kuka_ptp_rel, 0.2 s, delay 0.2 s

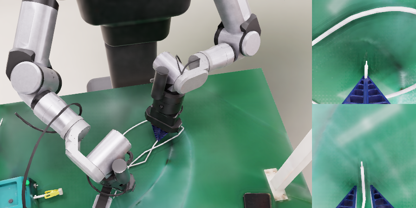R joints -66 -30 57 -61 -66 80 -19, 424 -131 13, 0 1 -100, -50 -86 0, 20. L joints -26 25 -48 -117 22 90 -114, 286 23 16, 20 -17 -97, 64 76 0, 3. Camera 804 -78 1123, -50 9 -86, 17 99 0

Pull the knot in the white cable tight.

R: PTP_REL {A1 -0.04, A2 -0.02, A3 0.03, A4 -0.12, A5 -0.01, A6 0.00, A7 0.12}
R: GRIP(16.7)
L: GRIP(0.0)
